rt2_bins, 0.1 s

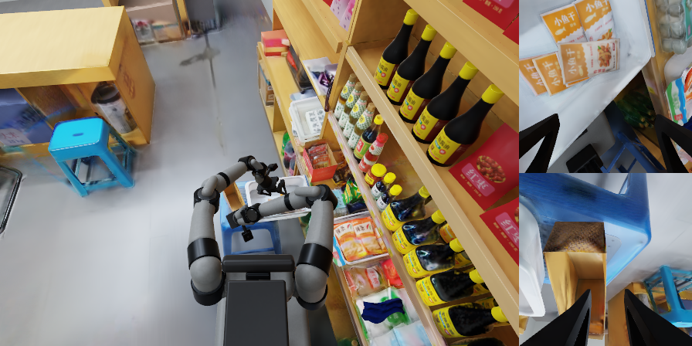R 356 116 118, 42 22 -88, -47 88 0, 29. L 453 -77 171, -12 -55 -83, -27 -78 56, 87. Camera -197 -15 1306, 56 2 -83, 0 -100 -2

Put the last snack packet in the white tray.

1 128 128 128 128 128 128 170 128 128 128 128 128 128 5
